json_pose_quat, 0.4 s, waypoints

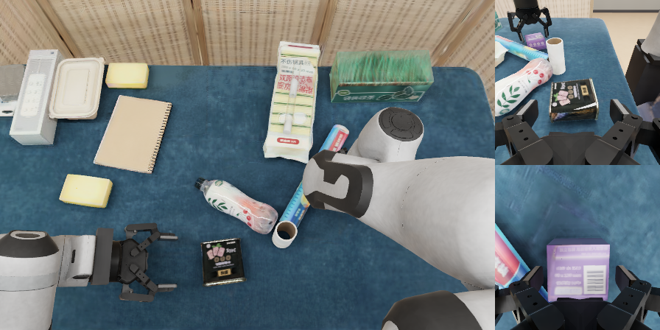R 488 -276 41, -1 0 -100, -88 -48 1, 85. L 304 111 121, 5 -88 -47, -100 -5 0, 85. Camera 222 -34 865, 37 0 -93, 1 -100 1
{"right": {"position": [0.488, -0.276, 0.041], "rotation": [0.003, 0.860, -0.511, -0.001], "gripper": 0.085}, "left": {"position": [0.304, 0.111, 0.121], "rotation": [0.354, 0.621, -0.591, 0.375], "gripper": 0.085}}

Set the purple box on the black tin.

{"right": {"position": [0.491, -0.277, 0.028], "rotation": [-0.001, 0.859, -0.512, -0.001]}, "left": {"position": [0.304, 0.112, 0.121], "rotation": [0.354, 0.621, -0.591, 0.374]}}
